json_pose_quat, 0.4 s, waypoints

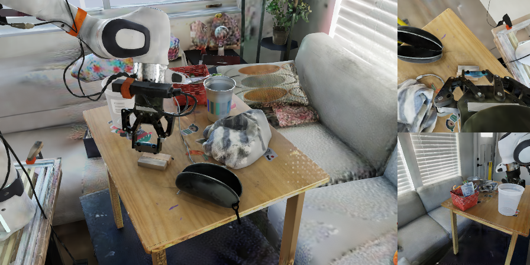R 409 -40 49, -14 -40 -91, -92 38 -2, 65. Camera 417 -823 647, 13 80 -58, 99 -16 0
{"arm": {"position": [0.409, -0.040, 0.049], "rotation": [0.173, 0.541, -0.813, 0.130], "gripper": 0.065}}

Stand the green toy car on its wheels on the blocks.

{"arm": {"position": [0.412, -0.042, 0.051], "rotation": [0.008, 0.555, -0.832, 0.014], "gripper": 0.040}}
